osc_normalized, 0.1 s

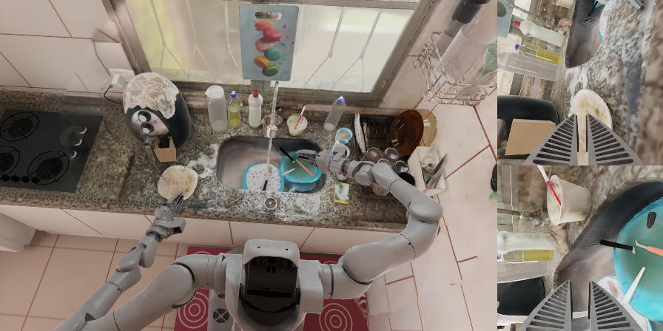R 620 -156 222, 49 71 -49, -28 -41 -87, 25. L 368 383 218, 89 -16 -42, -44 -19 -88, 12. Camera -115 49 1420, 48 3 -88, 7 -100 1

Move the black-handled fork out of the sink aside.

[0.000, 0.000, 0.000, 0.000, 0.000, 0.000, 0.56, 0.051, -0.072, -0.006, -0.073, 0.022, 0.021, 0.80]
